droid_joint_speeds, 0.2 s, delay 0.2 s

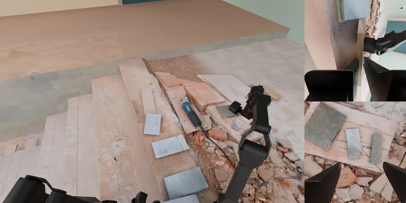R joints -26 131 123 -63 6 19, 461 -551 113, 24 -24 -94, -72 -69 -1, 69. L joints -96 87 26 33 -13 -101, -2 -85 82, 13 -88 -46, 14 -44 89, 6. Camera -84 -51 828, 69 3 -73, 4 -100 -1

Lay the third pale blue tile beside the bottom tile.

[0.00, 0.00, 0.00, 0.00, 0.00, 0.00, 0.19, -0.02, 0.17, -0.16, 0.34, -0.02, -0.01, 0.98]
